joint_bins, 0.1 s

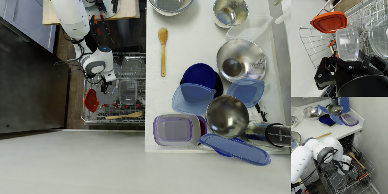R joints 14 58 -10 -99 -111 172 55, 623 70 -249, 47 -20 -86, -79 33 -51, 87. Camera 859 327 752, -15 2 -99, 9 100 0

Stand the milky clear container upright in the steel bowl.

129 126 131 124 108 112 145 255
